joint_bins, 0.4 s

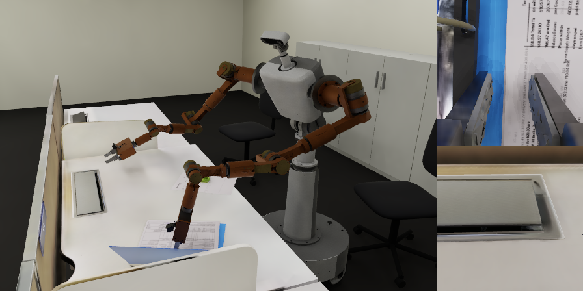R joints 143 -58 -88 -77 0 44 36, 908 -561 83, 88 -24 -40, -26 -96 0, 83. L joints -9 90 -89 -25 -10 78 19, 949 272 29, 21 -15 -97, -59 -81 0, 19. Base. Camera 1508 1360 858, -53 -78 -34, -83 56 0

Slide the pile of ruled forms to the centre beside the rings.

128 128 128 128 128 128 128 255 128 128 128 133 128 123 128 0 128 128 128
